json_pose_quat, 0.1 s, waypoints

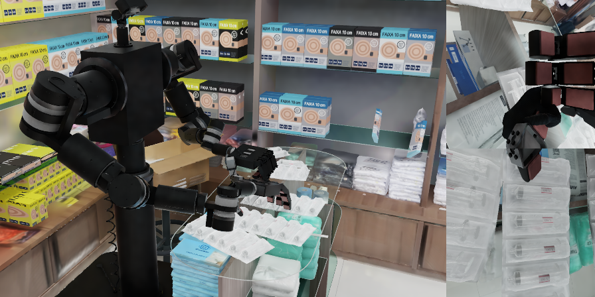R 537 -77 35, -64 55 -53, 76 40 -51, 117, tips -37 84 168, 78 207 223, 75 235 199, 64 257 170. L 503 128 47, 26 -81 -52, -92 -36 11, 0, tips -18 -101 152, -14 -109 128, -28 -105 87, -27 -124 63. Camera 995 -1610 873, -32 88 -34, 94 35 0
{"right": {"position": [0.537, -0.077, 0.035], "rotation": [0.485, -0.547, -0.682, -0.018], "gripper": 0.117, "thumb": [-0.037, 0.084, 0.168], "index": [0.078, 0.207, 0.223], "middle": [0.075, 0.235, 0.199], "ring": [0.064, 0.257, 0.170]}, "left": {"position": [0.503, 0.128, 0.047], "rotation": [0.313, 0.736, -0.469, 0.375], "gripper": 0.000, "thumb": [-0.018, -0.101, 0.152], "index": [-0.014, -0.109, 0.128], "middle": [-0.028, -0.105, 0.087], "ring": [-0.027, -0.124, 0.063]}}

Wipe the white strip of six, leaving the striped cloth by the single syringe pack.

{"right": {"position": [0.537, -0.077, 0.034], "rotation": [0.485, -0.550, -0.680, -0.023], "thumb": [-0.037, 0.084, 0.167], "index": [0.078, 0.208, 0.224], "middle": [0.075, 0.236, 0.200]}, "left": {"position": [0.503, 0.125, 0.043], "rotation": [0.315, 0.736, -0.468, 0.374], "thumb": [-0.019, -0.101, 0.152], "middle": [-0.027, -0.106, 0.087], "ring": [-0.026, -0.123, 0.062]}}
